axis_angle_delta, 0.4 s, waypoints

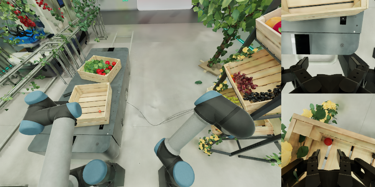R 390 -718 -7, -16 -35 -92, 98 9 -20, 36. L 240 471 311, -2 -2 -100, 2 -100 2, 85. Camera -53 -35 978, 65 4 -76, 3 -100 -3

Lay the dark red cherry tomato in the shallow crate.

right position: -1.1 -2.5 -6.6; gripper: 3.6
left position: 0.0 0.0 0.0; gripper: 8.5
